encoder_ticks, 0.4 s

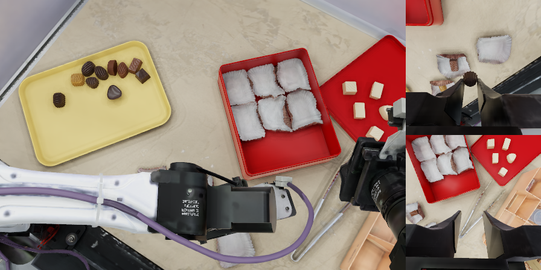R joints 19 84 77 -38 -5 -5, 362 -160 204, 61 31 -73, 45 -89 0, 40. L joints -59 100 79 -51 -4 -14, 186 -1 101, 20 -23 -95, -70 -71 3, 25. Camera 153 -2 751, 22 14 -96, 53 -85 0
2269,3005,2923,1610,1988,1988,40,1373,3182,2945,1466,2007,1886,25

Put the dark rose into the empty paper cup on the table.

2270,3001,2925,1610,1987,1987,40,1303,3274,3062,1435,1951,1777,19
